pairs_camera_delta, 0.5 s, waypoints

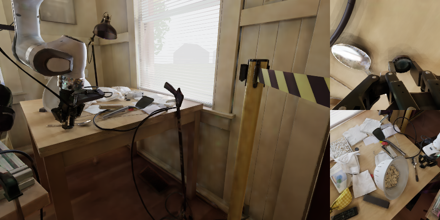R -401 61 726, -26 89 38, -39 26 -88, 31. Camera 283, 0 -96 -28

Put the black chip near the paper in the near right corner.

position x=+2 y=+4 z=-5 rotation rx=-0.7 ry=+0.2 rz=-1.8 grip=-15
